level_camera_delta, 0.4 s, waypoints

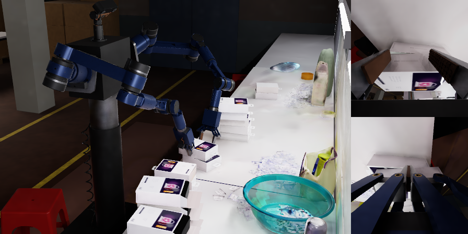R 71 862 1842, 23 88 42, -80 -8 59, 0. L 161 870 1968, -20 95 -26, 80 0 -60, 69. Camera 946, 0 34 94, 100 0 0

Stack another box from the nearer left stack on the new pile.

R504499507500500500500 L496500495500500500501
